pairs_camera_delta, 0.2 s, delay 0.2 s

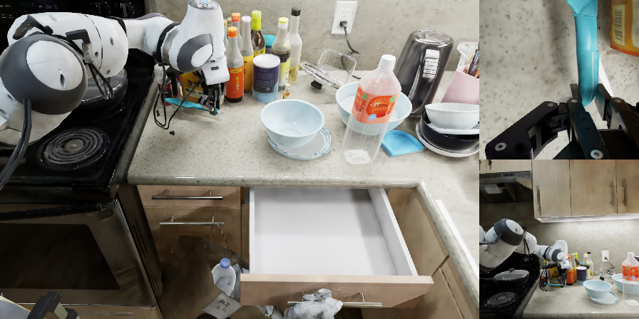R -79 -160 1057, 0 59 81, 44 -72 53, 22. Camera 655, 0 -73 -68

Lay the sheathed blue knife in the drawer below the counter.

position x=-4 y=-1 z=-14 rotation rx=-1.1 ry=-0.9 rz=-0.2 grip=-22
